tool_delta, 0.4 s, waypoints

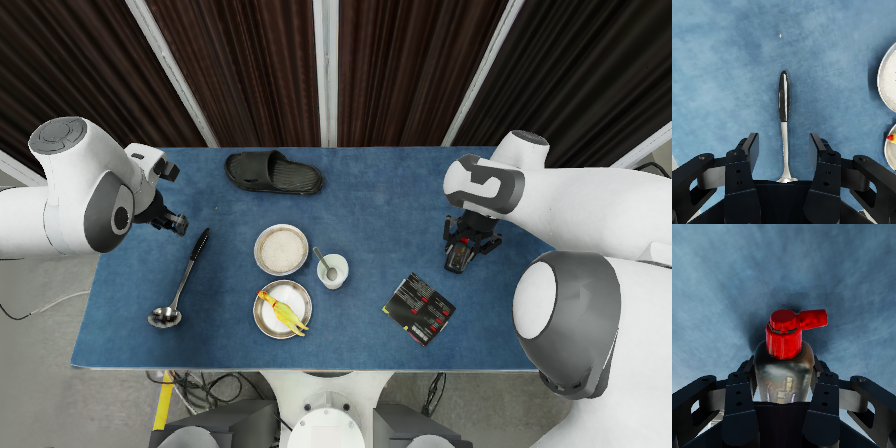R 306 869 271, -17 90 -40, 92 0 -38, 42. L -353 714 278, 0 100 0, 95 0 -31, 45. Camera 893, 0 93 37, 100 0 0

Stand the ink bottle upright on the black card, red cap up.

R481499470500500500460 L500500500500500500501
